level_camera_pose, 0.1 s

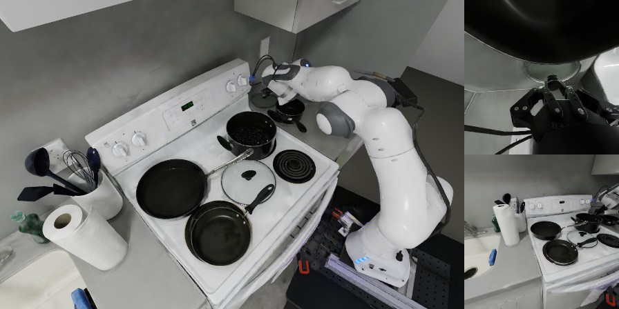R 184 776 1083, -36 78 52, -83 -1 -56, 35. Camera 832, 0 77 64, 100 0 0
R546694521464578552417499444035

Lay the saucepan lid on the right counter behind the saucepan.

R546696522464577553417499444000
